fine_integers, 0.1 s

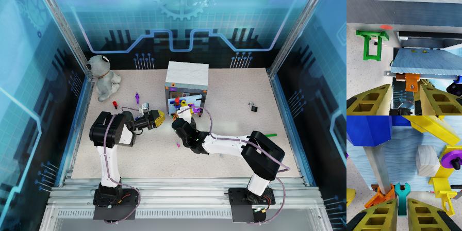R 345 3 133, 89 14 -44, 17 -98 3, 8. L 365 97 106, 34 -94 -2, 4 0 100, 30. Camera -151 34 984, 51 1 -86, 0 -100 -1
34452,347,13337,-25996,-2521,-16248,791,36511,9742,10624,15623,3035,2351,3024

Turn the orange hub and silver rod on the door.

34989,1325,13333,-26475,-1312,-16625,0,36243,10067,11491,15535,2634,2595,2990
